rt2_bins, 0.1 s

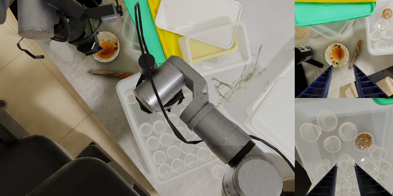R 314 34 87, 0 -1 -100, 88 -48 0, 40. L 322 294 179, 29 -17 -94, -51 -86 0, 48. Camera 204 -4 965, 11 10 -99, 68 -74 0

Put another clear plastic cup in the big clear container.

0 129 129 119 128 128 128 163 128 128 128 128 128 128 139
